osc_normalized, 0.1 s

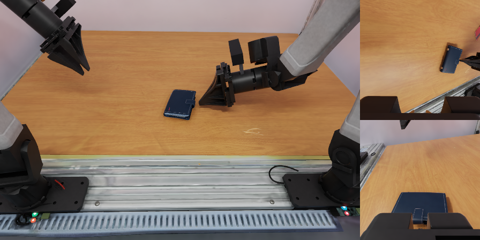R 265 -57 24, 10 94 -31, 99 -13 -9, 0. L 255 246 142, 2 -57 -82, 5 -82 57, 18. Camera -196 31 425, 70 -3 -71, -3 -100 2

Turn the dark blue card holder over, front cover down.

[-0.010, -0.061, 0.048, -0.045, -0.003, -0.001, 0.54, 0.000, 0.000, 0.000, 0.000, 0.000, 0.000, -0.02]
